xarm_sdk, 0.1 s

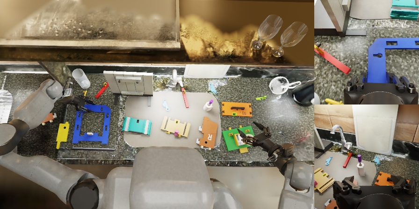R 297 -440 230, 74 33 -59, 40 -92 -3, 89. L 444 358 18, -1 -50 -86, -100 1 1, 44. Camera 50 -5 1217, 33 -1 -94, 1 -100 1
right.set_servo_cartesian([296.6, -440.2, 230.2, -177.5, -53.9, 21.4])
right.set_gripper_position(850)
left.set_servo_cartesian([443.9, 358.3, 17.5, 179.6, -30.2, -90.3])
left.set_gripper_position(418)

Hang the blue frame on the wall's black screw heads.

left.set_servo_cartesian([445.6, 357.9, 49.6, 180.1, -30.3, -90.4])
left.set_gripper_position(297)
